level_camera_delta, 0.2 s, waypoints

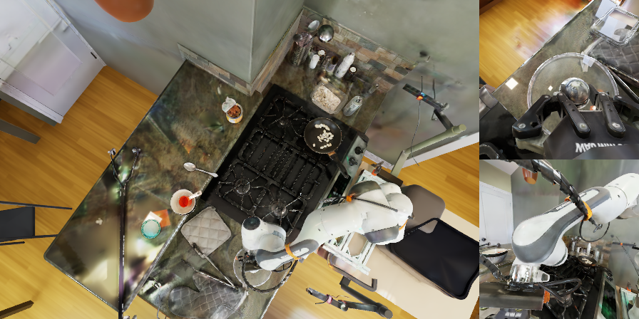R 63 1426 -196, 6 81 -58, -99 -4 -14, 44. Camera 1540, 0 97 22, 100 0 0

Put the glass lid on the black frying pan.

R509490510503501496460
